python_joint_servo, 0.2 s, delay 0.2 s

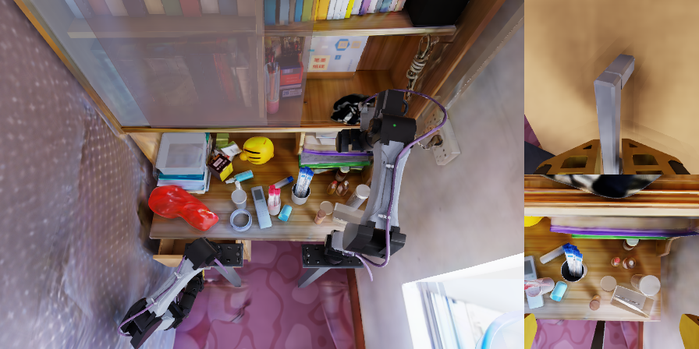R joints -13 77 97 -84 -6 -12, 271 -255 478, 45 0 -89, 1 -100 0, 93. L joints 136 197 93 -49 30 71, 1 323 -136, 90 -17 -39, 40 1 92, 10. Camera -195 22 1166, 46 2 -89, 1 -100 -1
right.servo_j([-0.222, 1.342, 1.702, -1.472, -0.096, -0.208])
right.gripper.move(0.093)
left.servo_j([2.374, 3.442, 1.630, -0.856, 0.521, 1.241])
left.gripper.move(0.010)

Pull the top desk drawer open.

left.servo_j([2.393, 3.438, 1.655, -0.884, 0.504, 1.246])
left.gripper.move(0.063)
